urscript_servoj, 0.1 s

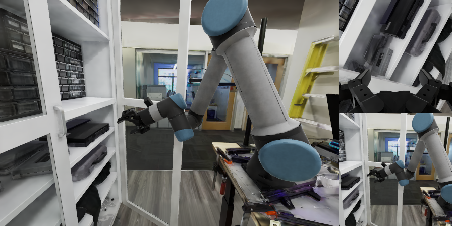R joints -211 -62 132 -220 -69 45, 612 -110 171, 87 -11 -48, -46 -49 -73, 85. Camera 389 460 371, 3 -98 -21, -100 -4 4
servoj([-3.6833, -1.0818, 2.3121, -3.8413, -1.2096, 0.7849])
rq_move(0)

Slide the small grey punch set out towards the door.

servoj([-3.6133, -0.9032, 2.1199, -3.8207, -1.1901, 1.0390])
